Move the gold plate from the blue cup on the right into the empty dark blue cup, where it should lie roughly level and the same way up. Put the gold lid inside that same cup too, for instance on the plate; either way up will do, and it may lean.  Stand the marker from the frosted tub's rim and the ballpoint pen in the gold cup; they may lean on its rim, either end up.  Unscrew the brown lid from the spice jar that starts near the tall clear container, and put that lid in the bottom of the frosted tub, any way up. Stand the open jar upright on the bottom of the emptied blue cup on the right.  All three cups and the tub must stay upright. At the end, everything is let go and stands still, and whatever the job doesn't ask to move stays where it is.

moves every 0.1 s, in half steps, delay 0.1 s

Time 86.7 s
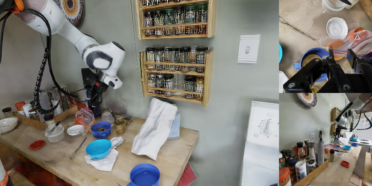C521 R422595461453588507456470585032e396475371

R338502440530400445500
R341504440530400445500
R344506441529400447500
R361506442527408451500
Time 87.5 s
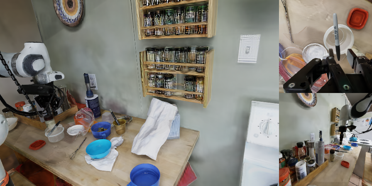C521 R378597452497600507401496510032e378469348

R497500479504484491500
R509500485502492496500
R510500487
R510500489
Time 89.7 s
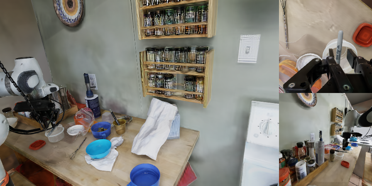C521 R379612445500600510400500501032e378470352

R494538508
R492528507
R493520506
R490514507
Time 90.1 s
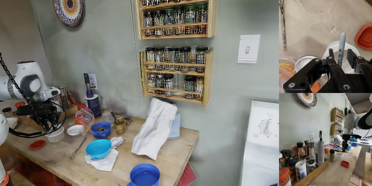C521 R379616445500600509400500500032e379470356

R492510507
R492510507
R492510507
R492508507
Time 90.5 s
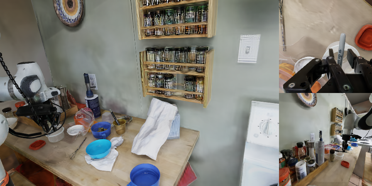C521 R379616445500600509400500500032e379470357

R495506506
R497504507
R500502504
hold
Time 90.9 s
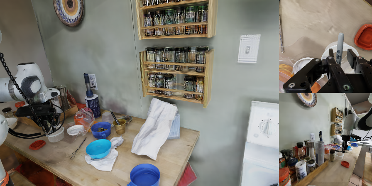C521 R378617446500600509400500502032e379470359

hold
hold
hold
R501498498500498500468
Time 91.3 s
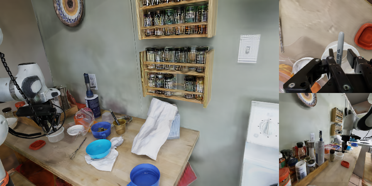C521 R378617446500600509400500502032e379470360

R501498498500498500468
R501498498500498500470
R501498498500498500480
R501498498500498500489
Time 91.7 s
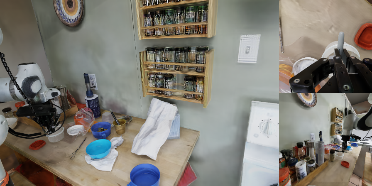C521 R378617446500600509400500502010e379470359

R501498498500498500490
R501498498500498500490
R503466499500498500490
R503436499
R531406499497520507490
R558384498493544515490
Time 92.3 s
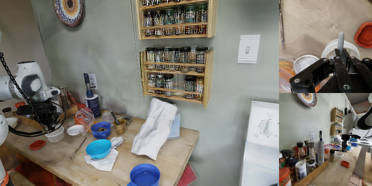C521 R379613447501600509400500502010e379470356

R601396501487576527490
R633418502486602535490
R651442506482618543490
R657460509482626544490
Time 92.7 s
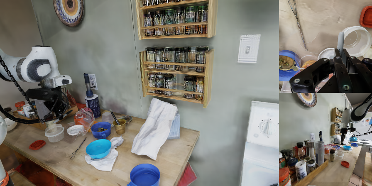C521 R399599448491599507411489545010e380469348

R654470516478628547490
R649476525478630547490
R649478531477630549490
R650478534479630550490
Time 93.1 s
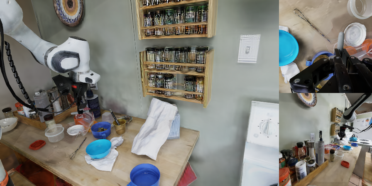C521 R425594448476596511461480590010e386470353

R652478537478628552490
R654476538480628553490
R645476539482620549490
R636478539483612547490
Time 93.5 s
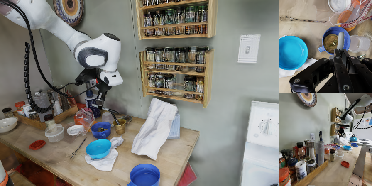C521 R450590450467591524528485595010e395472361

R604482537486590540490
R574486534489570533490
R537490530494542523490
R510492527496524518490
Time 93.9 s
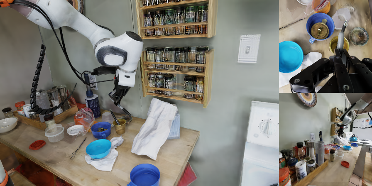C521 R466588452467589532563496577010e402474366

R494494523498512514490
R489492519500508513490
R488492516501506512490
R486492516501506512490
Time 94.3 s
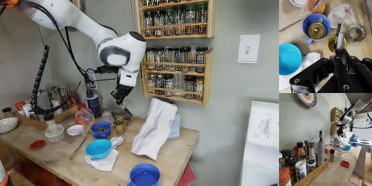C521 R466588454465588533567498575010e403475368

R490494513500504509490
R494498508
R497500505
hold
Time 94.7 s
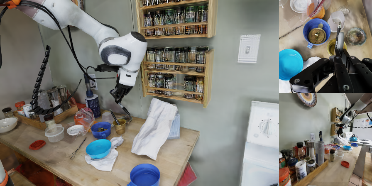C521 R465587455463587534568500574010e404475369

hold
hold
hold
hold
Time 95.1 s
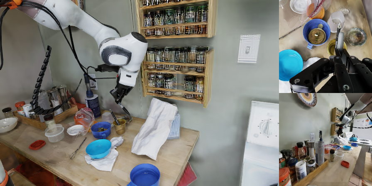C521 R465587455463586534568501574010e404476369

R482502516512500512490
R464504534522500523490
R448510551535498534490
R442516559541496539490
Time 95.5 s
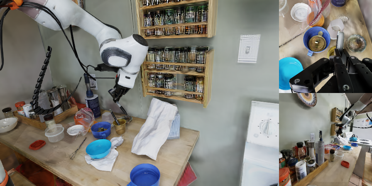C521 R460586460455579541569502573010e406477371

R448526555541496539490
R454532552538496537490
R473542534527496523490
R489550519516498512490
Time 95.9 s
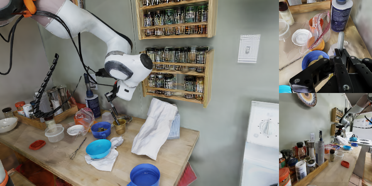C521 R451590468440559554568502573010e410480376

R501552507509498504490
R504550500506498501490
R508558497
R511566496
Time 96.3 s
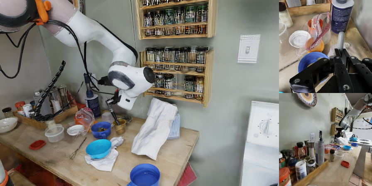C521 R451598469439556555568502573010e415484380

R511566494
R511564496
R510556498
R510550498
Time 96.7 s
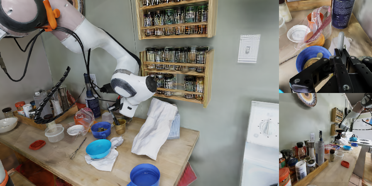C521 R452606468438555555568503574010e418488383

R509536500
R508524502
R508514502503500495490
R508508502503500495490
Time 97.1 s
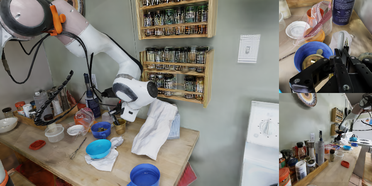C521 R452609468437555555567502574010e420490385

R506508501503500495490
R505508498
R503508497
R500506496
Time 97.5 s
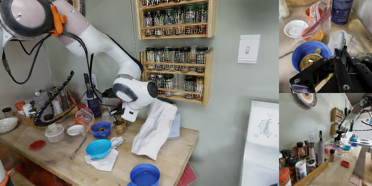C521 R453610468438555556568500574010e421490384

R497504497
R495502496
R495502496
R495500496
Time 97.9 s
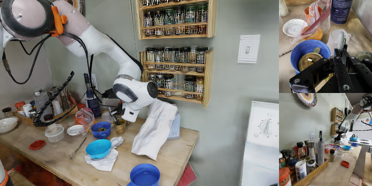C521 R453611468439556556568500574010e421490384

R497500497
R497500497
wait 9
R499498497498500499516
R499498497498500499516
R499498497500500500516
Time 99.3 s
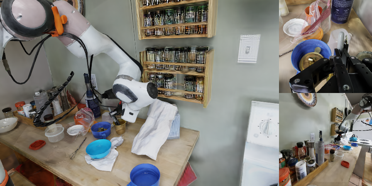C521 R453611468439556556568500574018e421490384

R498498499500500500508
hold
hold
R513474486500500500514
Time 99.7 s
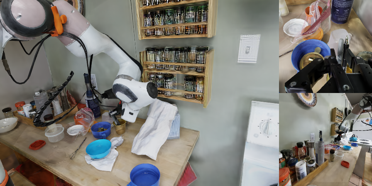C521 R453610468439556556568500574026e420489384

R527452475500500500514
R521406470493490486512
R508366468488478473500
R442382487486472465500
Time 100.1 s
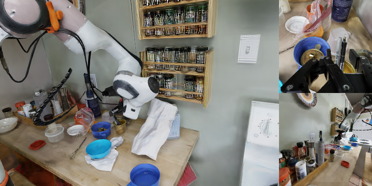C521 R457603464441562551563497577041e416485380

R381414504485470462500
R336464512484470459500
R314498511482470458500
R314512507482470458500
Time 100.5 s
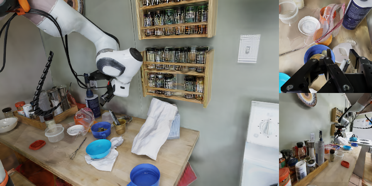C521 R438592466448577536547490588040e402476371

R322512504482472458500
R331506503484472459500
R336502506484474459500
R338502507484474458500
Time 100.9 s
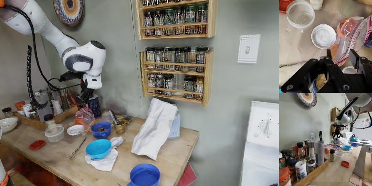C521 R410594469462590520527490596040e390472365

R339502509484474458500
R339504514486474458500
R340506516485474460500
R353508518486476463500
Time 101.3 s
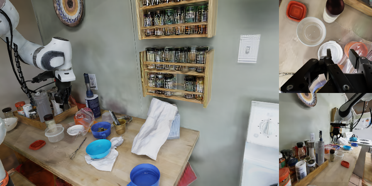C521 R383594470482598508508493599040e382471362

R365508521487478465500
R398508525488486474500
R424510526487490481500
R460514524486498491500
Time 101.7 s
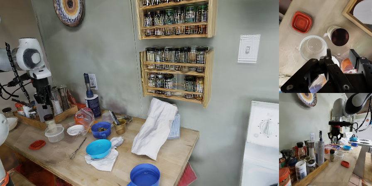C521 R364593470499600505494495600040e379471363

R486514520488502497500
R501514518488504501500
R503512512488506501500
R504510511488506501500
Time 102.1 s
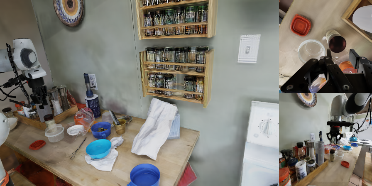C521 R361594472500600504493496600040e378472366

R504508511491506500500
R503506512493504501500
R502506510
R502504505
